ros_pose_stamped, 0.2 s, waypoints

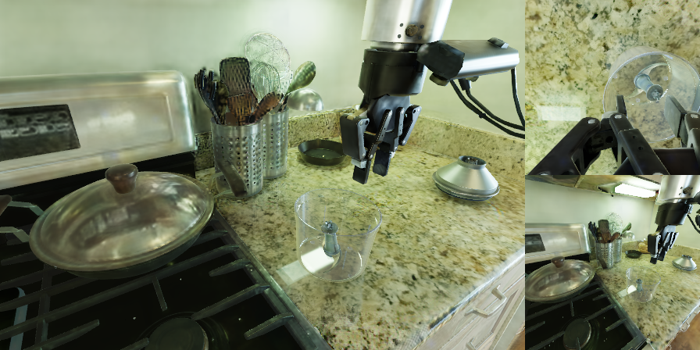R 452 186 179, 2 2 -100, -9 100 1, 41. Camera 198 500 363, 79 -42 -45, -47 -88 -1
pose: {position: {x: 0.4515, y: 0.1860, z: 0.1787}, orientation: {x: -0.046, y: 0.999, z: 0.007, w: 0.008}}
gripper: {position: 0.0411}

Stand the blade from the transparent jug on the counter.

pose: {position: {x: 0.4770, y: 0.2209, z: 0.1466}, orientation: {x: -0.072, y: 0.997, z: 0.003, w: 0.005}}
gripper: {position: 0.0409}
